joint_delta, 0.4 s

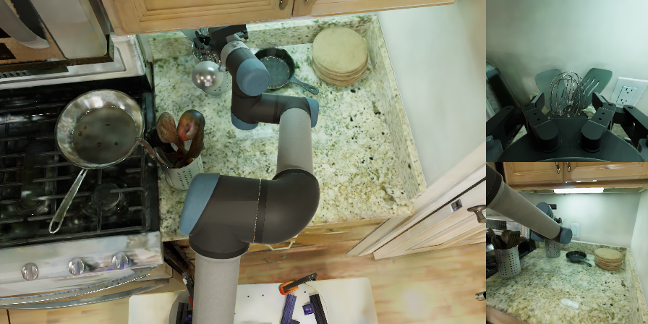R joints -194 -45 78 -187 -61 -13, 903 40 269, 88 29 -38, 31 -95 0, 78. Camera 101 50 1227, 38 -4 -93, -12 -99 0

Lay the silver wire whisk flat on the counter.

R513543439517488506499
